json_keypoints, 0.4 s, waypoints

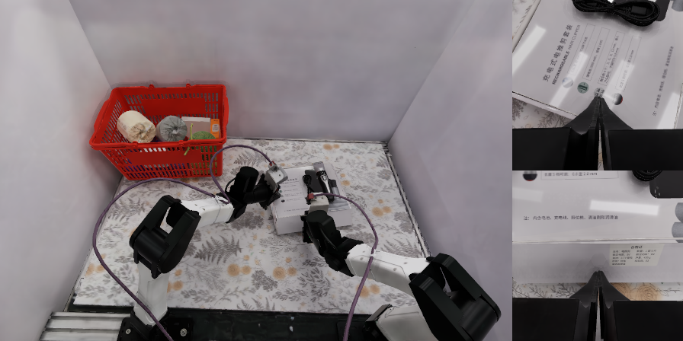R 315 -141 48, 81 12 -57, 14 -99 -1, 0. L 413 -45 81, 46 -79 -39, -87 -50 -2, 0. Camera -86 41 858, 62 -1 -79, 2 -100 2
{"right": {"points": [217.5, -155.5, 117.1, 313.2, -131.1, 48.2, 316.0, -150.9, 48.0]}, "left": {"points": [357.8, 50.4, 128.3, 404.8, -49.8, 80.8, 422.2, -39.8, 81.3]}}

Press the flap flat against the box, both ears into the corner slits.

{"right": {"points": [241.5, -151.2, 106.3, 336.7, -125.2, 37.3, 339.9, -145.0, 37.1]}, "left": {"points": [355.0, 52.4, 124.7, 399.8, -47.2, 73.8, 417.2, -37.3, 73.9]}}
